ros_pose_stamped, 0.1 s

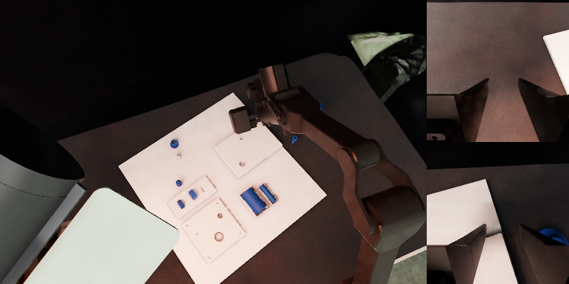R 504 -267 43, 52 -1 -85, -3 -100 0, 46. L 358 260 110, 52 0 -85, 0 -100 0, 42. Camera 151 -6 778, 39 -14 -91, -36 -93 -1
right_pose: {position: {x: 0.5044, y: -0.2670, z: 0.0430}, orientation: {x: 0.963, y: -0.017, z: 0.270, w: 0.003}}
right_gripper: {position: 0.0462}
left_pose: {position: {x: 0.3577, y: 0.2605, z: 0.1096}, orientation: {x: 0.963, y: 0.003, z: 0.270, w: 0.002}}
left_gripper: {position: 0.0417}

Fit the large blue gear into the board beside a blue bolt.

right_pose: {position: {x: 0.4774, y: -0.3413, z: 0.0409}, orientation: {x: 0.958, y: -0.092, z: 0.269, w: 0.024}}
right_gripper: {position: 0.0464}
left_pose: {position: {x: 0.3578, y: 0.2607, z: 0.1096}, orientation: {x: 0.963, y: 0.003, z: 0.270, w: 0.002}}
left_gripper: {position: 0.0426}
